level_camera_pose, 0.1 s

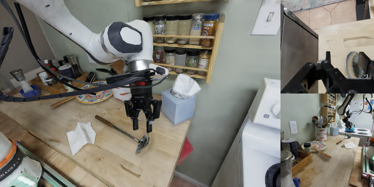R -23 357 303, -4 79 -61, -81 32 48, 53. Camera 513, -5 58 81, 100 8 0
R494589326496579439419532548053

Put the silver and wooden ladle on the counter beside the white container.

R489582325497580440417531546088
